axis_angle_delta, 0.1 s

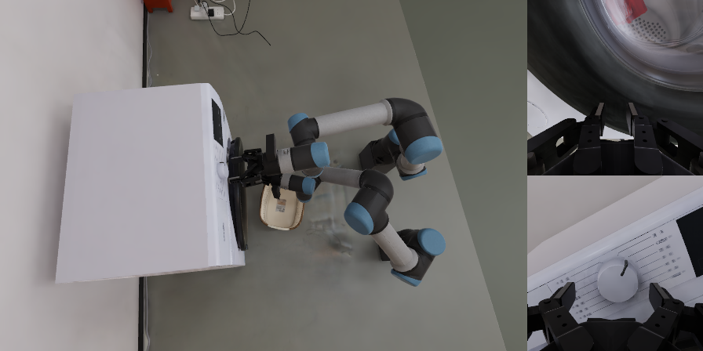R 796 -32 817, 97 0 -23, -11 -89 -45, 82. L 737 -157 354, 89 -38 -24, 15 -25 96, 25. Camera 728 265 1712, -3 -29 -96, -99 11 0

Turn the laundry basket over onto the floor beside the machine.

right position: -5.6 -2.1 -1.1; rotation: 0.75 0.62 0.24 5.6; gripper: 6.9
left position: -3.1 4.4 0.7; rotation: -0.07 0.08 -0.99 6.9; gripper: 2.5
